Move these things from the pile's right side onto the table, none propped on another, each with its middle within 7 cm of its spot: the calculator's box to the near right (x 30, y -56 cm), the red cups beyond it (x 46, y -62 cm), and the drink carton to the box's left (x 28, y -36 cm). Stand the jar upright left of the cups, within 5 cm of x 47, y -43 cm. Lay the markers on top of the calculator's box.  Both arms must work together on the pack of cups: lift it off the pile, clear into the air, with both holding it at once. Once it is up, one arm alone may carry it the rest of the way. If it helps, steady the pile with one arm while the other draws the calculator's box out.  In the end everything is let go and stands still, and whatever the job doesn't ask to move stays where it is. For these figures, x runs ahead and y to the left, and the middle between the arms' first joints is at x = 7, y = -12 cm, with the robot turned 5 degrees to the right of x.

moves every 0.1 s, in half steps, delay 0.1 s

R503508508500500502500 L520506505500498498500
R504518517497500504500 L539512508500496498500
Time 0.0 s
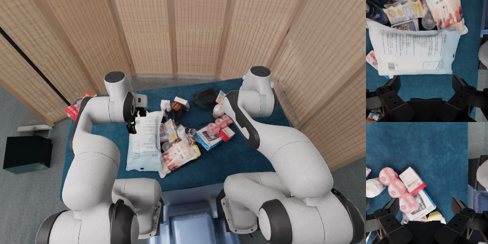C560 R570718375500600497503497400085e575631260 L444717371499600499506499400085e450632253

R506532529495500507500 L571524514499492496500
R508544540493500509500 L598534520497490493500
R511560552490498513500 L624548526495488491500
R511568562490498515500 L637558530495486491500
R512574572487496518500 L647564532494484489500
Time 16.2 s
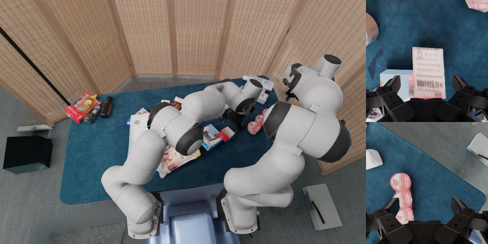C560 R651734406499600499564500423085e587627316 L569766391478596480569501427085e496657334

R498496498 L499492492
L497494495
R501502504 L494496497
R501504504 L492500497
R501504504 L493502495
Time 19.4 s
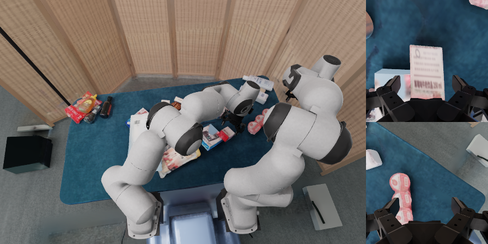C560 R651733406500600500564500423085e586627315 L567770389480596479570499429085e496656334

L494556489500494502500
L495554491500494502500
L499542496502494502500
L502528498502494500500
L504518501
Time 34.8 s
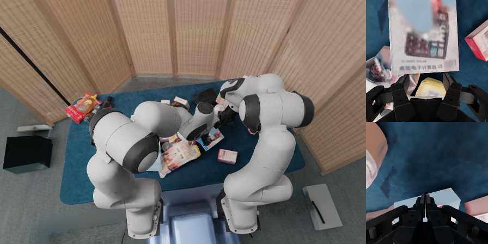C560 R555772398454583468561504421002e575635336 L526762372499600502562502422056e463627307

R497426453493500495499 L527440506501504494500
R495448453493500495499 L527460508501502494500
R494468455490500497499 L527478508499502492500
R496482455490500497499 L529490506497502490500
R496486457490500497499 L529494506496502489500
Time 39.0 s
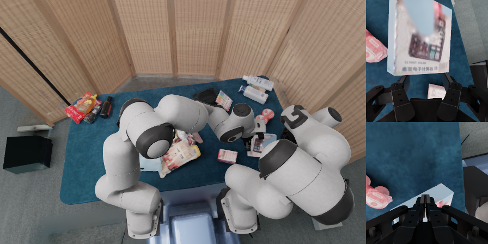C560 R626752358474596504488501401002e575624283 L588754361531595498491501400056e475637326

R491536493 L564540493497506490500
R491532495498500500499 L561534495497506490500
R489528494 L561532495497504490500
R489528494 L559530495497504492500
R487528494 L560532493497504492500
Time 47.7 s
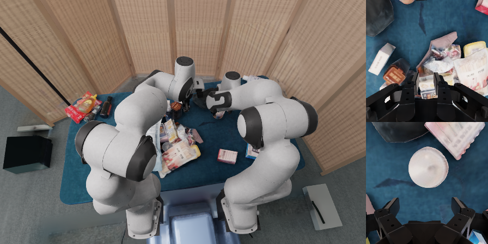C560 R559765415500600499598500518085e570629325 L505731404500600500513500401025e460625301

R508504511 L504502499
R507506507 L504502499
R505506505
R502504502
hold
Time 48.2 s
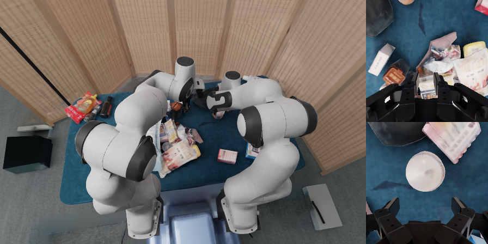C560 R560765416500600500598500519085e570630325 L505731403500600500513500401025e460625301

hold
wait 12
R499508510
R497516520
R495530532
R492544539
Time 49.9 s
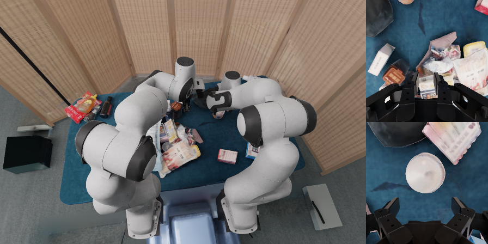C560 R560766418500600501598500519085e570630327 L505731403500600499513500401025e460625301

R492556543
R491562545
R491564545
R491562547
R494556544
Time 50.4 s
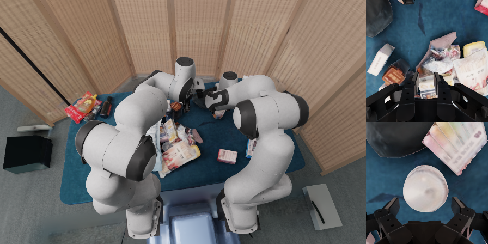C560 R558775424500600500598500519085e568635336 L505731403500600499513499401025e459625302

R494552542
R495538532
R497526522
R498516514
R499510510
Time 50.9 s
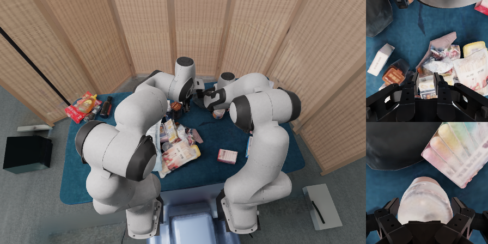C560 R558779428500600500598500519085e568639342 L505731403500600499513499401025e459625302

R499506508500502500460
R499506508500502500460
R499508506500502500460
R499510504500502502460
R500508502500502502460
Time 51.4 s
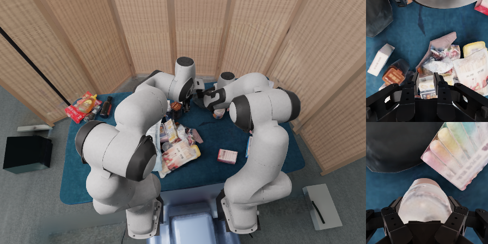C560 R558779429500600500598500519070e568639342 L505731403500600499513499401025e459625302

R500508502500502502460
R500492502
R500476502
R498456502
R498438500
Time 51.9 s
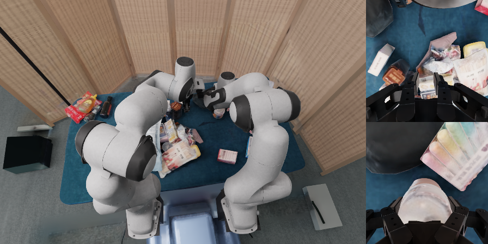C560 R558779430500600501598500519070e568639342 L505731403500600500513500401025e459625302

R499442494
R500448486
R503458482
R503466480
R501470478
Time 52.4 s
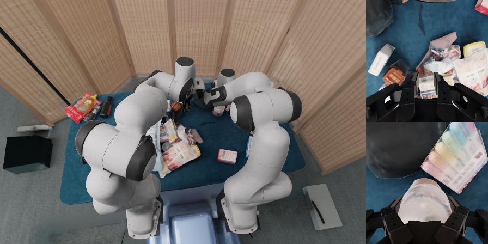C560 R557775431500600502598500519070e568638341 L505731403500600500513500401025e459625302

R501470478
R501472480
R500476484
R500486486
R500498488
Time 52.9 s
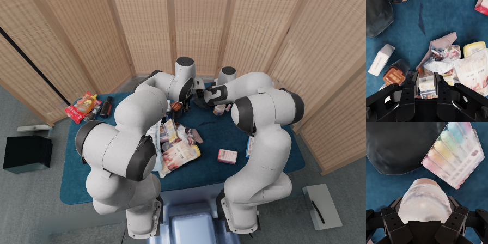C560 R558771429500600500598500519070e569636338 L505731404500600500513500401025e459625302

R499506492
R498508498
R499506504
R499504508
R499504510
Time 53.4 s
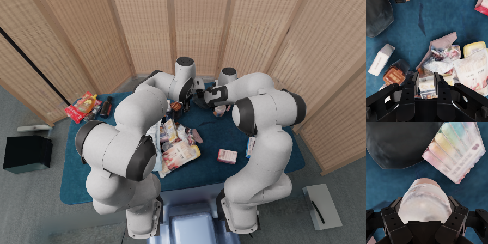C560 R558771428500600500598500518070e569635337 L505731404500600500513500401025e459625302

R499504510
R499504510
R499504508
R499504508
R499504506
R499504506
R499504504
R499504504
R499504504
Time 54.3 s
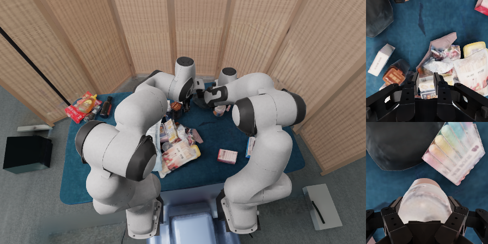C560 R558771428500600500598500518070e569636337 L505731404500600500513500401025e459625302

R501502504
R501500504
hold
hold
hold
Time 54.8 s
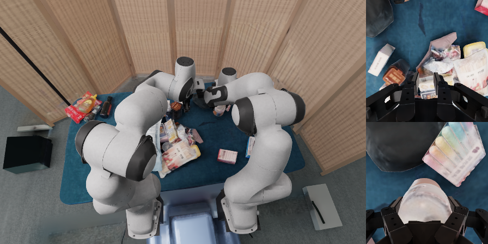C560 R558772429499600500598501518070e569635337 L505731404500600500513500401025e459625302

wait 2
R516486476498508500490
R529474454498516500490
R543470429498524498490
R554466405498532498490
R554466391500534498490
R553472384500536498490
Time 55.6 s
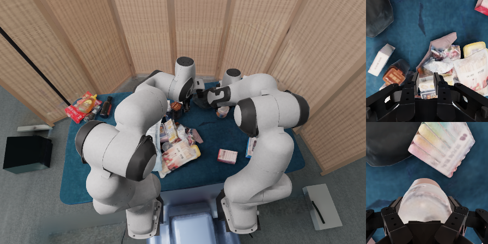C560 R565770422500600499600500508070e570633333 L505731404500600500513500401025e459625302

R551482384502538498490
R549490388504536499490
R533492414504528499490
R524508431504522499490
R516518448502518500490
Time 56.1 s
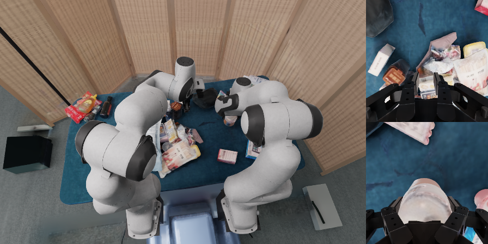C560 R573771407500600499600500490070e573629324 L505731404500600500513500401025e459625302

R513528455502516500490
R509522465502512498490
R506526475502510498490
R501526482502508498490
R500528486502508498490
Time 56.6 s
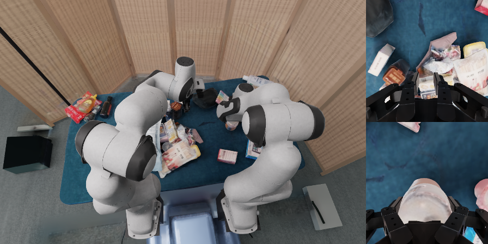C560 R575774404499600500599501487070e573629324 L505731404500600500513500401025e459625302

R500528486500508498490
R500528488500508498490
R498526488500506500490
R497524490500506500490
R497522490
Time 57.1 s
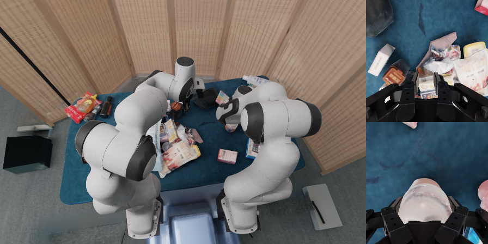C560 R575779403500600499599500486070e573630327 L505731404500600500513500401025e459625302

R497514492
R497510492
R497508492
R497508492
R497508492
R497508492
R497508492
R497508492
R497508492
R497508492
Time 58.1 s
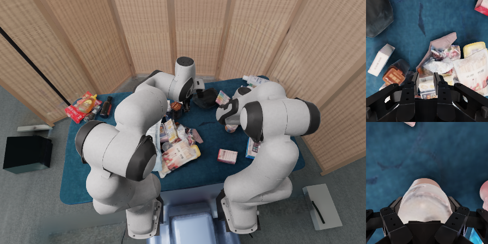C560 R575780403499600500599501485070e573631328 L505731403500600499513500401025e459625302

R497506492
R497506492
R499506492
R499506494
R499504494498500500515
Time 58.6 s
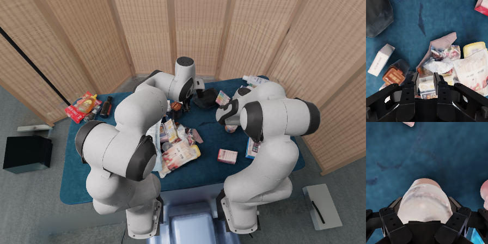C560 R575780403500600501599501484070e573631328 L505731403500600499513500401025e459625302

R499504494498500500515
R499504494498500500515
R499504494498500500509
R500496502
R499490508
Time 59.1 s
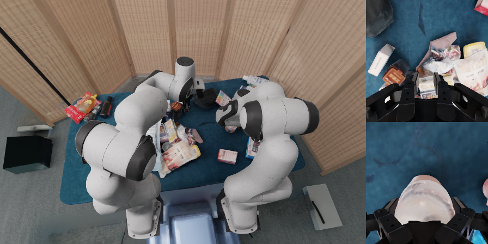C560 R575782401500600499599500483085e573631328 L505731403500600499513500401025e459625303

R501470508 L512502514502504502500
R501452508 L527506526502508502500
R501426506 L544512545503514505500
R499404504 L558520561505520509500
R500386500 L575526580506526511500
R503376496 L592532592504530511500
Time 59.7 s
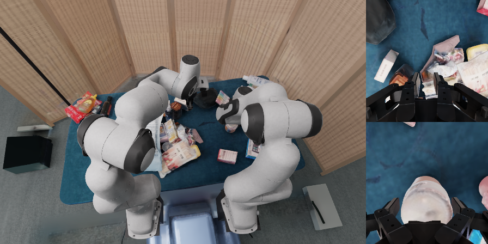C560 R574774403499600500599501483085e573629323 L512732409497600502505502400025e458628312

R514382512504502511500 L602534602505532509500
R524394530507504521500 L607534609505532509500
R538434556512510540495 L605532614506534511500
R552470576514510555495 L602530616506534511500
R560502590517512561493 L602526618508534511500
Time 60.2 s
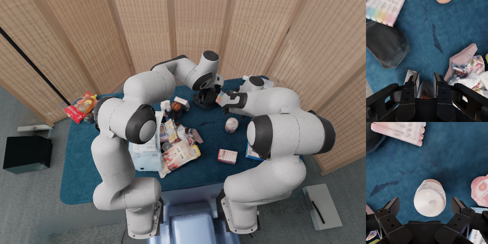C560 R576758409482598508595519476080e576626315 L531739425492600505484503401025e460640335

R564522602517512563500 L602522620510534512500
R560534612517510563494 L601518622510536512500
R555536619519510565500 L601514622510536512500
R546540626521510566494 L595522621510536512500
R539540631523510566500 L588530618511534510500
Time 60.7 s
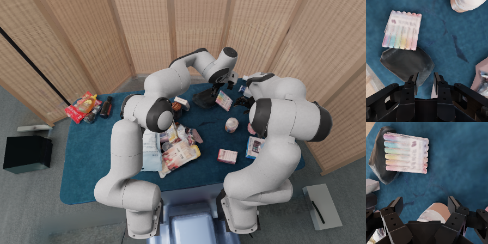C560 R587763425446581523575558469073e582633331 L549745441487599509464504407025e473659351

R510546615521506550500 L558546599511524508500
R481550600517502535500 L530556583510516503500
R459544575513496520500 L505550563508510503500
R445528559510494512500 L490536551508506501500
R460504541511492506500 L490506543510506501500
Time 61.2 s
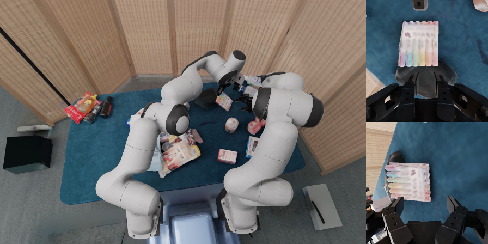C560 R585776439431566531558575468071e589645348 L556761451485598510457502410025e485678357

R481488532512494502500 L495484538512506500500
R497480524512496500500 L499470532512506500500
R503478521510496499500 L502466531512506500500
R501480518510496499500 L500468528510506499500
R502482516510496499500 L500470526510508501500
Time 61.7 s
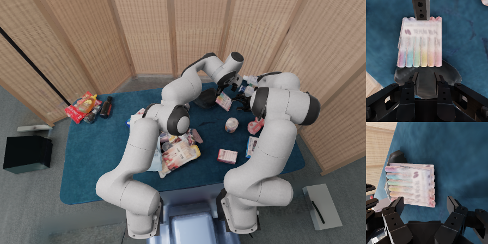C560 R583775441431565531558576470071e589647350 L556761453485598512456504410025e485680358

R502484514508496501500 L501474520508506501500
R501488508506496501500 L500482512506504501500
R498492502 L501490504
R496494497 L500496498
R497498495 L499498496
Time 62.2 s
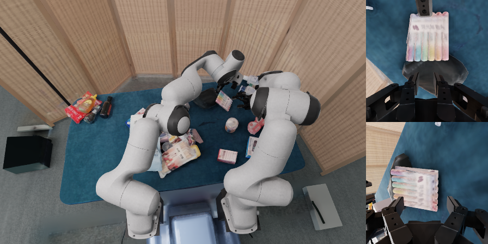C560 R584774443430564532558577474071e589647350 L556758456485598516454507411025e485680358

R496498497 L499500496
L497500495
L496500497
L496500497
L496500497
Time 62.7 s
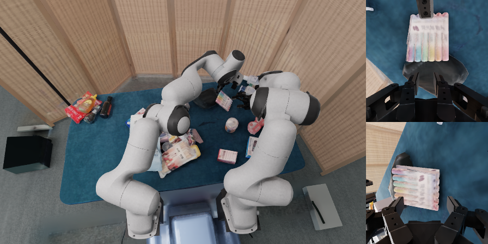C560 R583774443430564532558577474071e589647350 L556758455485598516454507411025e485680358

L496500497
L496500497
L496500497
L496500497
L496500497
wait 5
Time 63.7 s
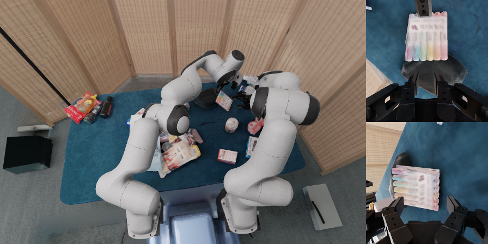C560 R583774443430564532558577474071e589647350 L556758455485598515454507412025e485680358

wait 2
R491508505500502498500 L502512502502502498500
R484518512502504498500 L501526504505504497500
R475526517 L497536506505502497500
R471538516 L493544507
R469548516 L491544507
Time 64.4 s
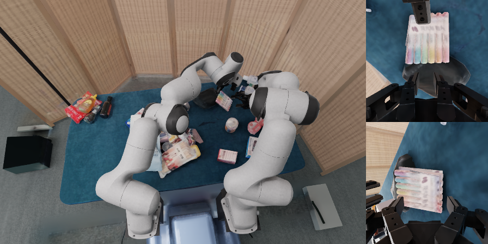C560 R580774445430562534556578473071e588648351 L556763455487598517452508413025e484679358

R469552518503500494500 L492544511
R475550519503500494500 L496540514
R481546519503500494500 L498540516
R491536519 L502532514
R499526518 L504526515
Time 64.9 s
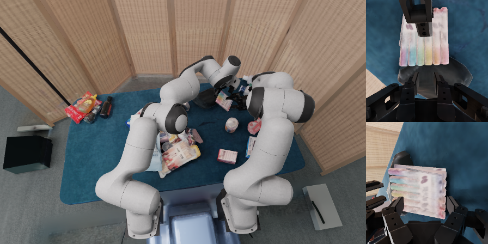C560 R575779445430563534556578473071e586650353 L554767455487598516452508413025e483680359

R505520519 L504520513
R506518517503500494500 L506516513
R499518520 L510518512
R491520523 L517522509
R482518524 L521526505
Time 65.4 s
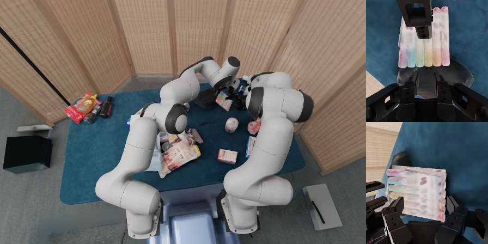C560 R575779446431563534557578473071e586650354 L554768455487598516452508413025e483681359

R478516523 L528526502
R477516521 L530526502
R472514522 L534526501
R474512523 L534526501
R474510523 L533526499
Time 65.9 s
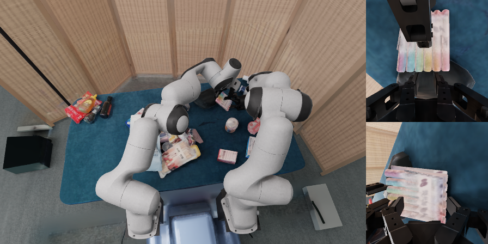C560 R573781447432564534558576473071e585651355 L555769455485597518452509413025e484681359

R476498523 L533518499
R477488521 L531510496
R479472521 L531498496
R479458519 L529488494
R479442517 L529476492
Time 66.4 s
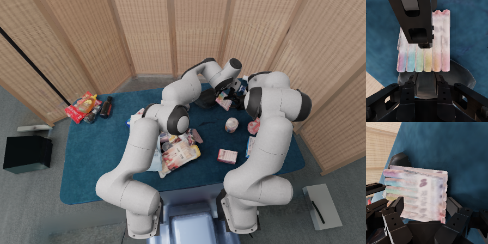C560 R573780448432565535559576473071e585650354 L556768456486597519452510413025e484681359

R478430513 L528466488
R478424509 L527460484
R477420503 L525458479
R478434497 L526474475494500497500
R479448493 L526490473492500499500
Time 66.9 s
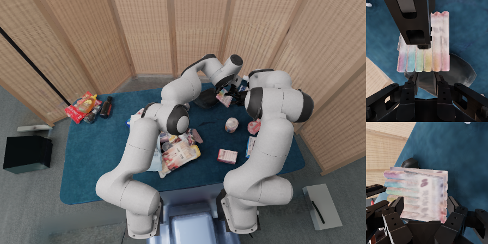C560 R573772451433564537559577474071e585648352 L556761458486597521453512413025e484679358

R479462491495496503500 L526504472490500499500
R479472489495496503500 L527512470490500497500
R479474491495496503500 L526514472490500497500
R479472493495496503500 L526514473490500497500
R481472493 L526512473490500497500
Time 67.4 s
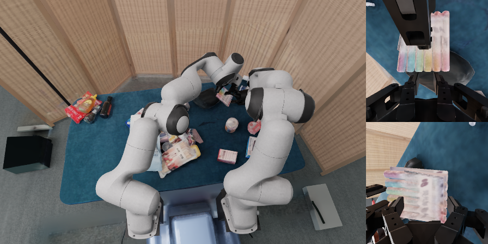C560 R573771450433565535559576473071e584646351 L555760457485597521453512413025e484678358

R480474495 L528512474491500495500
R480478497 L530512474493502495500
R480480497 L530514474493502495500
R480482497 L532514474493502495500
R480482497 L532514474493502495500
R483454493 L535486469491502495500
R485426490 L535458465491502495500
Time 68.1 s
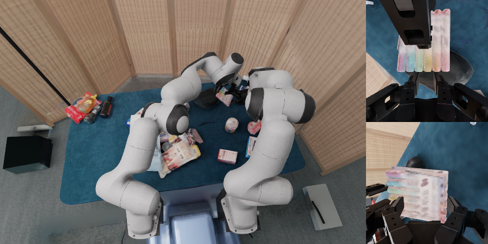C560 R573770450433565535559576473071e584644348 L555759457484597521453511412025e484677357

R494390475500498502500 L543424452491502493500
R500366462498498500500 L552398437489502490500
R511382437497498495500 L563416414486502486500
R518410418495498493500 L568446395484502484500
R522442404495498493500 L572478381482502483500
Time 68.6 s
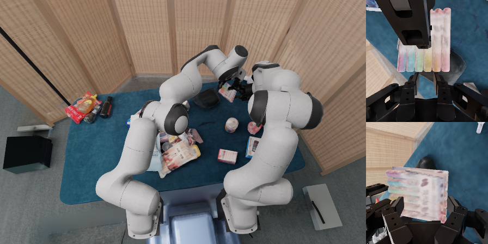C560 R577752445435568534562573472071e583637339 L559743453487597521453513413025e483671354

R509470423494498497500 L557504397484500486500
R509486423494498497500 L559520398484500484500
R513492423495496495500 L562528396485498482500
R520494416493496493500 L569530387483498477500
R514490435497498495500 L563522404485496480500
